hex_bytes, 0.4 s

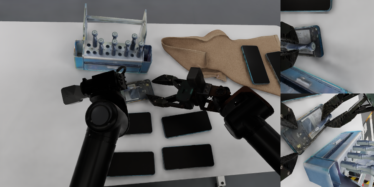R 170 873 400, -78 53 34, 40 0 92, 54. L 68 855 380, 27 90 35, -27 -28 92, 13. Camera 889, 14 91 39, 99 -15 0

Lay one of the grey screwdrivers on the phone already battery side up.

8008008008008008006A57F780E81E7F38077EAB7A
